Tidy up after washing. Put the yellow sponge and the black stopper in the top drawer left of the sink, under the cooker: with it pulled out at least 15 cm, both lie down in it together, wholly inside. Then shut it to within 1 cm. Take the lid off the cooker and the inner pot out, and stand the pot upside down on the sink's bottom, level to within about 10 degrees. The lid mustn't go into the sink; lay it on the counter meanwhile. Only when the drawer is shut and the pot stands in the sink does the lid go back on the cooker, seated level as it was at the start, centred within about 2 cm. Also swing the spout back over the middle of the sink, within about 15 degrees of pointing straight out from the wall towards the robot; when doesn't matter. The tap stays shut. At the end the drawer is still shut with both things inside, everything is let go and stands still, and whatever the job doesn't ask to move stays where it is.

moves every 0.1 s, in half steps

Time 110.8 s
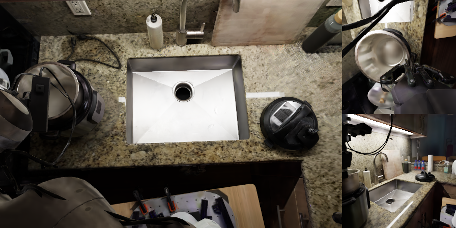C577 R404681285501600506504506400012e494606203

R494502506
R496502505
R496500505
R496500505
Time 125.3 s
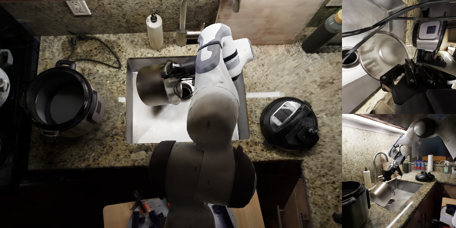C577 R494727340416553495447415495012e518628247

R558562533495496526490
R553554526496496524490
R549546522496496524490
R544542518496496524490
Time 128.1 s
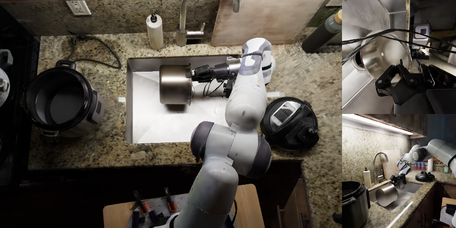C577 R518743344403522491478403498044e541664261

R526456500503502475512
R532438502505504462512
R522420501504506453523
R507408493504508449514
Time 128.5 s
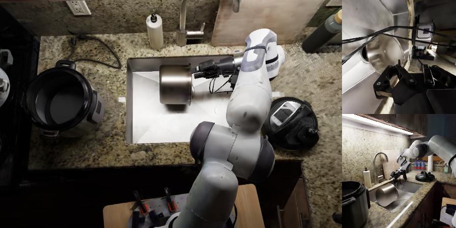C577 R524737346406535492466406497056e540657259

R495406489503508447525
R490408483502508450517
R489424479502508457517
R491440477502508466508
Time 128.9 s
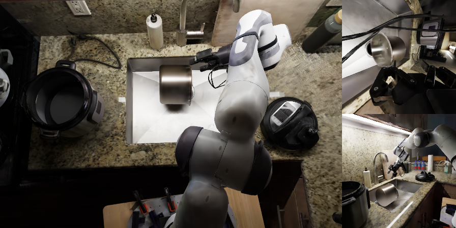C577 R523722348419559494441419496085e530638253

R495468477501508478507
R498490478502506487500
R500506481501506494500
R501510483
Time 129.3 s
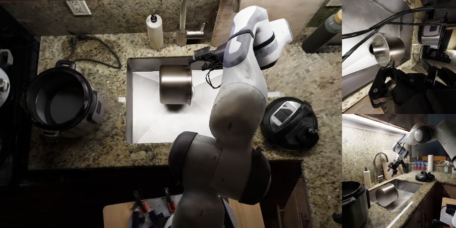C577 R523718346423564496436423497088e527632249

R501508486
R498504489
R498498492
R495496496
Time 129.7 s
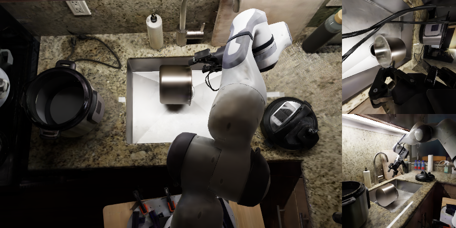C577 R523719345424565496435424499088e526631248

R496496498
hold
hold
R500502504
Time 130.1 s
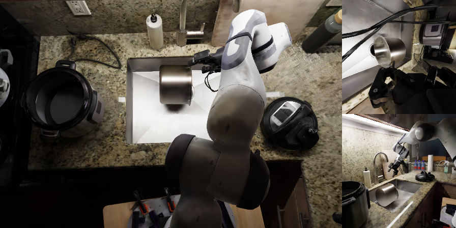C577 R523719344424565497435424497088e525630247

R500502507
R500500507
R500500507
R500502504
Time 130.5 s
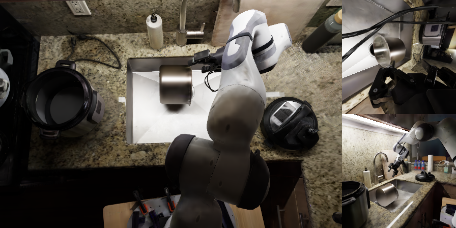C577 R523719344424565497435424497088e525630247

R502502503
R502502503
R498508501496498498500e499506506
R487524494490498487500e484504508
R472546482478494471500e463502509
R460568469465492451500e437498508
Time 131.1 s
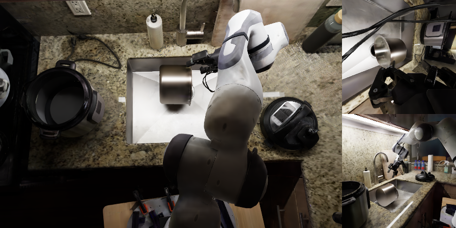C577 R521722343427568494431427499088e522630248

R449582459458492432500e412492502
R447580455459492415500e392488496
R453568458466492403500e380484484
R460548466478494396500e376478470
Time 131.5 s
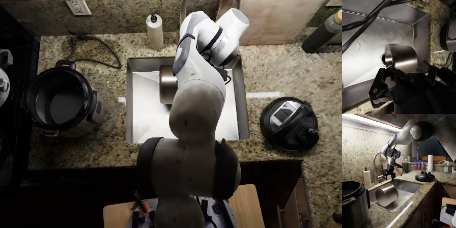C577 R512734339460589476409460504088e508630248

R464522480493494394500e378474458
R463494493507492397500e384472445
R456472506521490405500e395470436
R449456517530488416500e408468430
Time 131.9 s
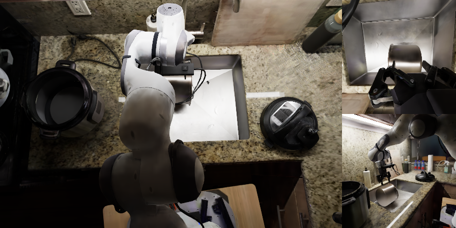C577 R503736340510597479401510497088e490628243

R445448522537486430500e424470429
R444446520536486445500e441472435
R456452516533488458500e459474445
R474462507524494474500e479478459
